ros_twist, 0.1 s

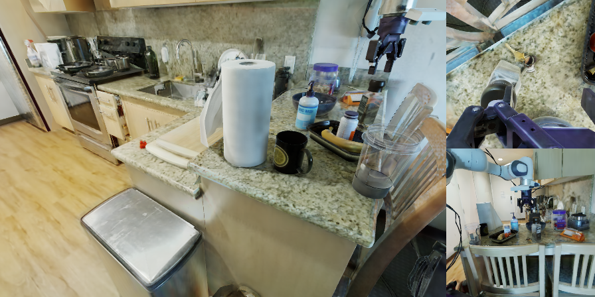R 554 -294 211, -8 3 -100, 23 97 1, 77. Camera 266 594 381, 69 -51 -52, -60 -80 -2

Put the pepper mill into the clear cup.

twist: {linear: {x: 0.011, y: -0.088, z: 0.013}, angular: {x: -0.03, y: -0.09, z: -0.22}}
gripper: {position: 0.076}
